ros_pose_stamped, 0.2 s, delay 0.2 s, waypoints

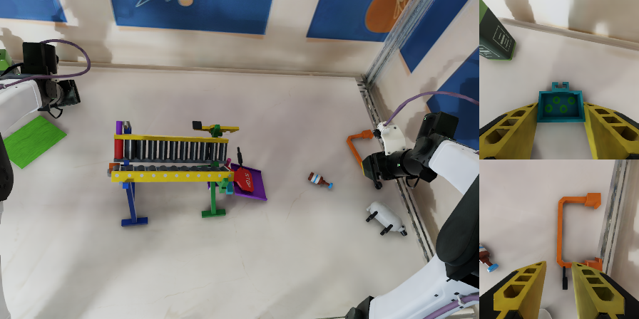R 385 -463 51, 47 5 -88, 19 -98 5, 34. L 634 366 15, 63 23 -75, 30 -95 -3, 56. Camera -1 -2 699, 53 -14 -84, -8 -99 12
right_pose: {position: {x: 0.3846, y: -0.4635, z: 0.0511}, orientation: {x: 0.965, y: 0.101, z: 0.243, w: 0.002}}
right_gripper: {position: 0.0342}
left_pose: {position: {x: 0.6337, y: 0.3655, z: 0.0151}, orientation: {x: -0.924, y: -0.139, z: -0.349, w: 0.070}}
left_gripper: {position: 0.0556}

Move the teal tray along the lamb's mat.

right_pose: {position: {x: 0.3855, y: -0.4631, z: 0.0517}, orientation: {x: 0.964, y: 0.106, z: 0.242, w: 0.006}}
right_gripper: {position: 0.0348}
left_pose: {position: {x: 0.5882, y: 0.3474, z: 0.0520}, orientation: {x: -0.948, y: 0.030, z: -0.318, w: 0.013}}
left_gripper: {position: 0.0436}
